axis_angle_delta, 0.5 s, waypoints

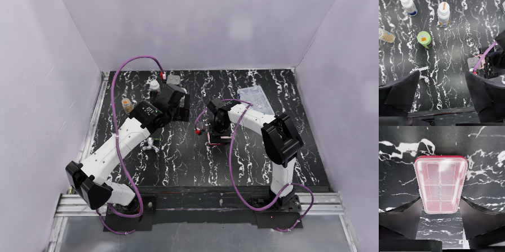R 308 -103 27, 1 15 -99, 100 8 2, 68. L 303 123 264, 75 -7 -65, -11 -99 -2, 86. Camera -162 48 952, 50 1 -87, -1 -100 -2

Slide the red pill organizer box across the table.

right position: 1.4 2.9 -0.5; rotation: 0.02 0.06 1.00 23.5; gripper: 6.2
left position: 0.0 0.0 0.0
